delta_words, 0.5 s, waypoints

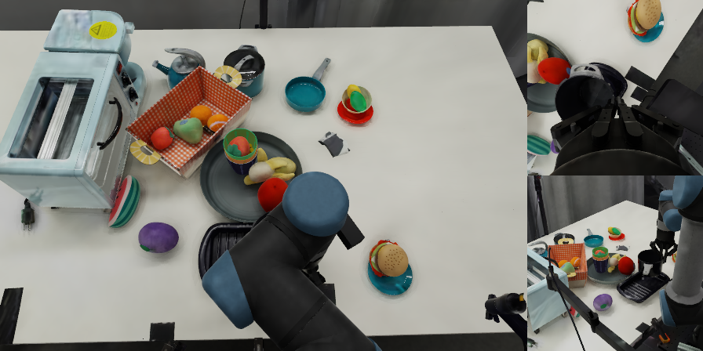R 62 669 161, 0 100 -1, 50 0 -87, 4. Camera 811, 0 89 46, 100 0 0

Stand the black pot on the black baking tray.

R left 10 down 60 near 8 tipaway 0 close 4
